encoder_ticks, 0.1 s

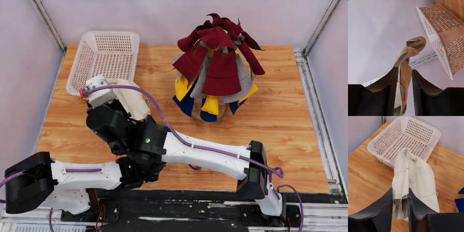R joints 79 117 122 -20 51 4, 237 205 341, 88 44 -18, 47 -87 14, 19. L joints -69 74 30 21 -62 95, 256 106 194, 98 -8 -20, -14 44 -88, 21. Camera -161 -6 962, 50 3 -87, 3 -100 -2
2943,3385,3431,1819,2625,2092,19,1262,2895,2387,2289,1344,3126,21

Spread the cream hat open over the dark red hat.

2943,3385,3431,1819,2625,2093,0,1252,2906,2376,2300,1327,3114,22
